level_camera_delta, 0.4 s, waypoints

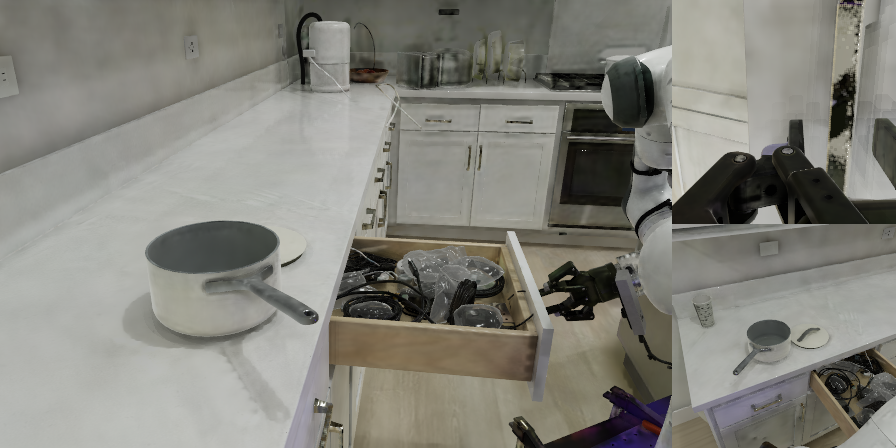R 448 604 1061, -88 45 15, -44 -89 5, 41. Camera 449, 0 37 93, 100 0 0

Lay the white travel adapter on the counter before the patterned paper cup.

R522405509493499468546
